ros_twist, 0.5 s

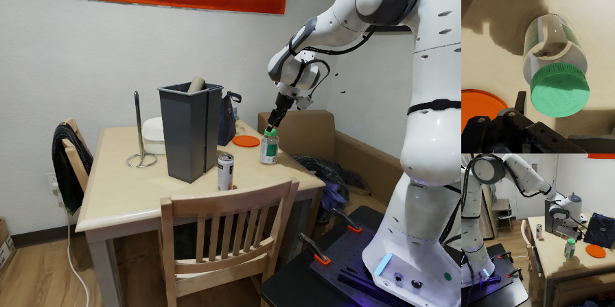R 600 -202 169, 25 11 -96, -33 94 2, 88. Camera -55 641 525, 67 -61 -42, -66 -75 5

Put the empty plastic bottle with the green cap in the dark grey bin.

twist: {linear: {x: 0.005, y: -0.001, z: -0.029}, angular: {x: -0.01, y: 0.00, z: 0.00}}
gripper: {position: 0.088}
